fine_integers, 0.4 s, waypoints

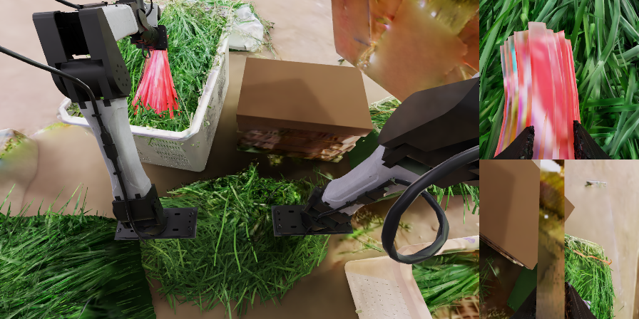R 279 -349 699, 64 -15 -76, 40 -77 49, 16. L 614 259 392, 70 -1 -71, -1 -100 1, 24. Camera -83 -8 840, 44 -2 -90, -2 -100 0
27923,-34922,69855,25241,8019,8429,1589,61364,25930,39195,29007,-89,11860,2430

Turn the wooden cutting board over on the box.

29754,-32274,72708,23846,10340,9612,0,61343,25923,39200,29009,-95,11849,0
